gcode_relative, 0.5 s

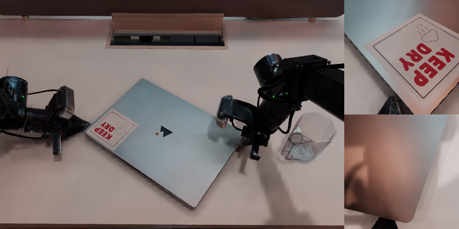R 443 -188 15, 6 22 -97, 94 -35 -2, 0. L 497 198 9, 21 -86 -47, -98 -21 -6, 0. Camera 72 -10 603, 61 0 -79, -1 -100 0

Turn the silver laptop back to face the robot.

T1 G91 G1 X20.8 Y-10.3 Z0.4 A0.0 B-0.2 C1.2 S0.0
T2 G91 G1 X-37.3 Y-8.5 Z0.7 A-0.1 B0.4 C-2.0 S0.0
